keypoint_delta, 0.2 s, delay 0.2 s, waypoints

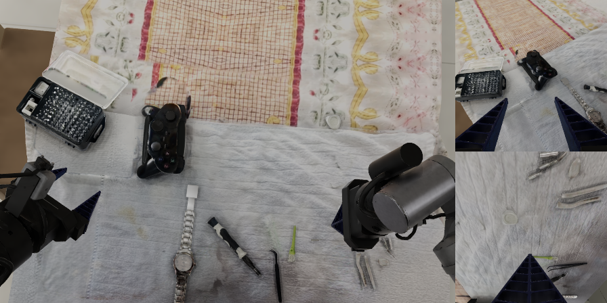R 205 1038 166, -17 99 0, -1 0 -100, 0. L -247 899 214, 45 60 67, 83 1 -56, 70. Camera 1104, 0 96 29, 100 0 0

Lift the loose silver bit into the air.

R462503488519504513535504487 L500500500497500502505500497
